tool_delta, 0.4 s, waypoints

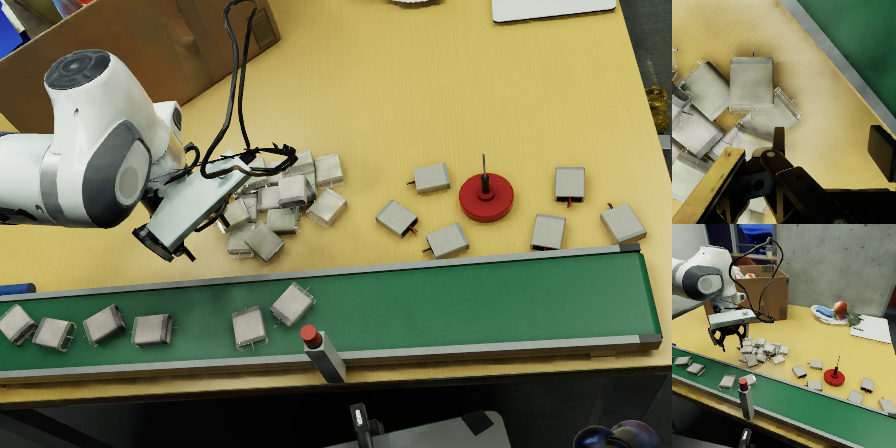R -364 779 484, 0 100 -1, -69 -1 -72, 64. Camera 871, -19 84 52, 98 22 0

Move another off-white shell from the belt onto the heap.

R512625495502499418501
